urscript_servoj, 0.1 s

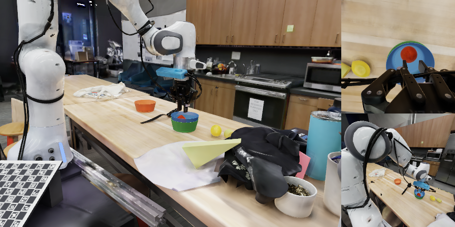R joints -10 3 -17 -134 3 138 -27, 455 -227 94, 0 1 -100, 4 100 1, 31. Camera -303 -841 344, 72 64 -27, 67 -74 1
servoj([-0.1726, 0.0547, -0.2930, -2.3452, 0.0510, 2.4108, -0.4673])
rq_move(165)

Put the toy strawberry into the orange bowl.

servoj([-0.1750, 0.0901, -0.2897, -2.3521, 0.0700, 2.4508, -0.5301])
rq_move(92)
